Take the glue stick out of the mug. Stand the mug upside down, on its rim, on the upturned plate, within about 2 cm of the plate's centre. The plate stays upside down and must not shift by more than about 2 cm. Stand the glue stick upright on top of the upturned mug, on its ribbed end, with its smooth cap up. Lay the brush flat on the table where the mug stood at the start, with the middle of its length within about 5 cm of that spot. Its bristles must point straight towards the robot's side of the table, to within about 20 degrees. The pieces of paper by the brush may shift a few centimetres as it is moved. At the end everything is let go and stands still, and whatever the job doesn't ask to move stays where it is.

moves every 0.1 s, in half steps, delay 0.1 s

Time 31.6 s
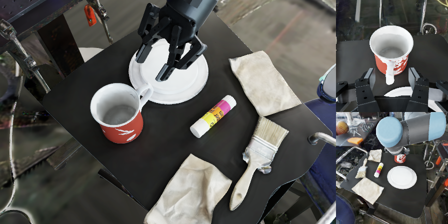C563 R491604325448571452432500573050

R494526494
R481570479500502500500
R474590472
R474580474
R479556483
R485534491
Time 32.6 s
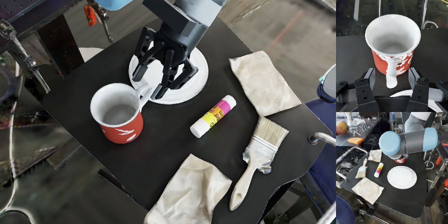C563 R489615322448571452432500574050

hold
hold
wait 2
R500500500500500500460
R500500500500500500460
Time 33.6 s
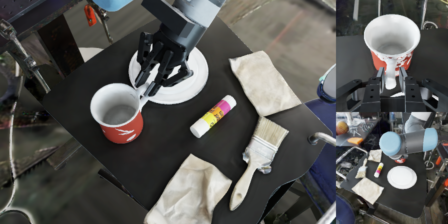C563 R488615322448571452432500574012

R500500500500500500488
R500500500500500500488
R500500500500500500488
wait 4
R500490498502500498490
R498478494504500494490
R499470490509500489490
R499462486513500483490
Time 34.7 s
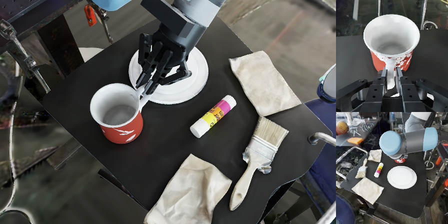C563 R488615322448571453432499574012

R499458482517500479490
R499456480522500475490
R499456478524500472490
R500456476526500470490
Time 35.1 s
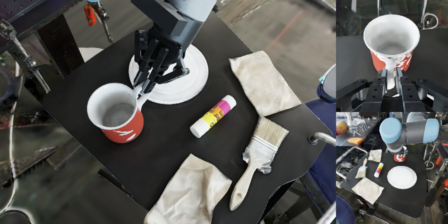C563 R487611320454578458432499574012

R500458476526500468490
R500458474528500466490
R500458472530500464490
R500460472531500462490
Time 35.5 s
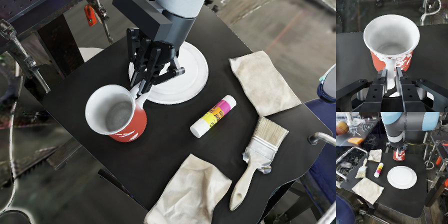C563 R487606317465589470432499574012

R500460470533500460490
R500462470535500458490
R500464468537500456490
R498464466537500454490
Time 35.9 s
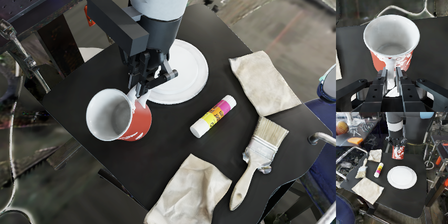C563 R486602314480597484432499574012

R498468466539500453490
R499470462539502451490
R499474460541502451490
R499478460542502449490
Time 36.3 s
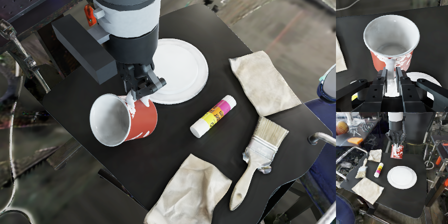C563 R486600311496600499432498574012

R499484458542500449490
R499488458542500449490
R500490466531500460490
R500496468530500464490
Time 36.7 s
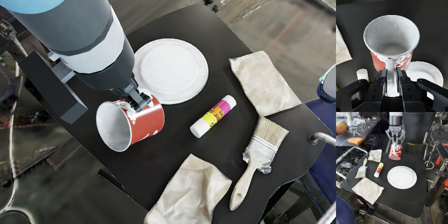C563 R485598306517597517432499574012

R500500470528500466490
R500504474526500470490
R500508474524502470490
R500508476522502473490
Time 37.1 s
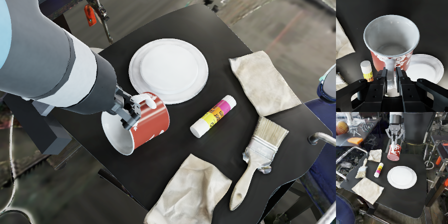C563 R485599303531590530432499574012

R499510478522502475490
R501510480520500477490
R501510482517500479490
R501510484515500481490
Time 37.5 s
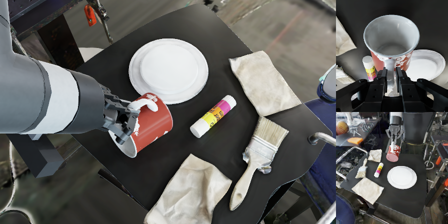C563 R484600301539585537433499574012

R501510486513500483490
R501508486511500485490
R501508488509500487490
R501508488509502489490
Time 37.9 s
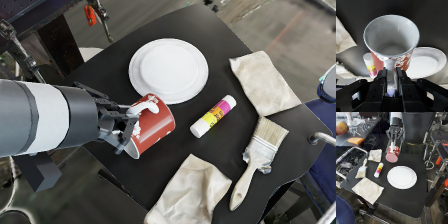C563 R484601300544579542432499574012

R501506490507502490490
R503506490507502492490
R503506492504500494490
R502506494504500494490
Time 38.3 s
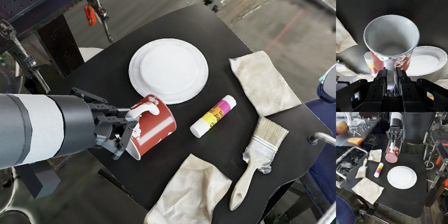C563 R484603299548576544433499574012

R502506494
R502506494
R502506494502500496490
R502506494
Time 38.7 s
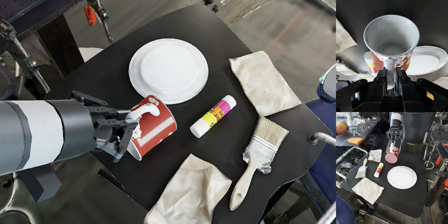C563 R484604299549575545432499574012

R502506494502500494490
R502506494502500494490
R502506494502502494490
R502504494
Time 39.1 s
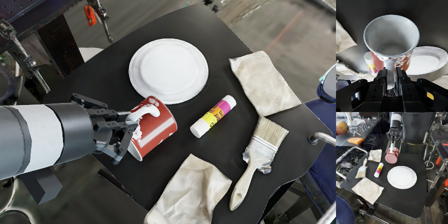C563 R484604299550573546432499574012

R502502496
R502502496
R502500496
R502500496
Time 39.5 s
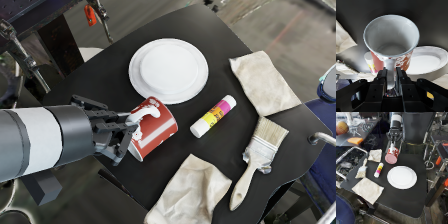C563 R484605298551572546433500574012

hold
hold
hold
hold
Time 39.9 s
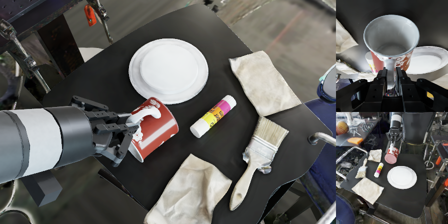C563 R484605298551572546433500574012

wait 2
R500500500502498500516
R500500502502498500516
R502502502491498511516
R504504504478500525516
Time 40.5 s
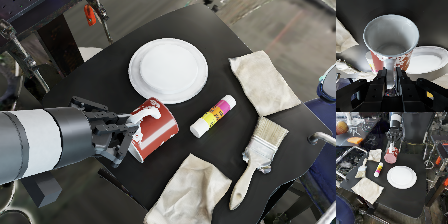C563 R484605298551572546433500574017

R506504506468500536511
R505502508461500543500
R505500508457500547500
R505500508455500549500
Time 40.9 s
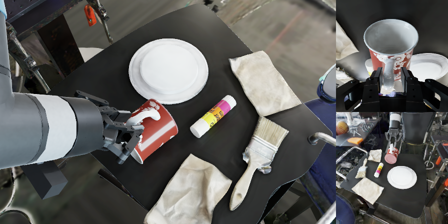C563 R485606298539584537432499574028

R506500506453500549500
R506498506453502549500
R506498506453502549500
R508496507452502551500
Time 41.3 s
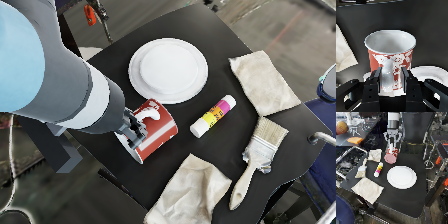C563 R486607299520596520432499574028

R508496507452500551500
R508496507452500551500
R506496506451500549500
R506496506453500549500
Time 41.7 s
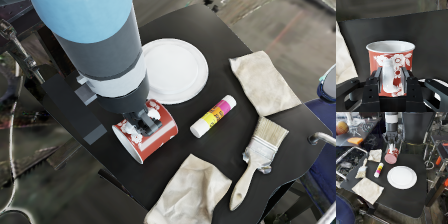C563 R487607300499600500432499574028

R504498506463500538500
R504498506466500536500
R504498506468500534500
R504498506470500530500
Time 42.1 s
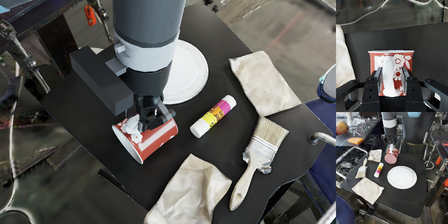C563 R487606300482597485432499574028

R504498504470500530500
R504500504472500528500
R504500504472500528500
R504500504476500524500
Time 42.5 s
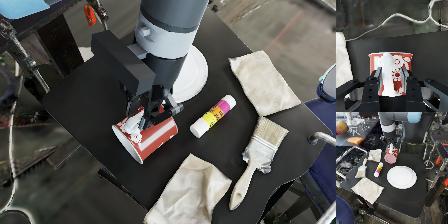C563 R487606301472593475432500574028

R504498504476500524500
R504498504476500524500
R504498504474500526500
R504498504476502524500
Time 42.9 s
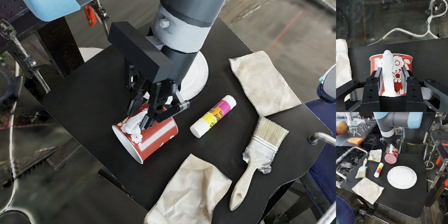C563 R488606301462586466432500574028

R504500504476502526500
R504500504476500526500
R504500504476500526500
R504498504478500525500
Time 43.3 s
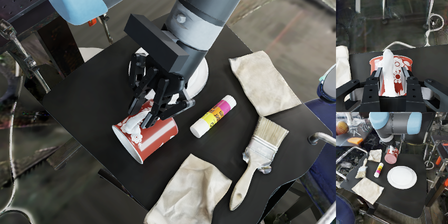C563 R488606301453578458433500574028

R504498504483500517500
R502498504489500511500
R502500502494500506500
hold
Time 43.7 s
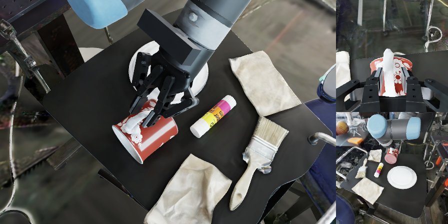C563 R489606302447570452433500574028

hold
hold
hold
hold
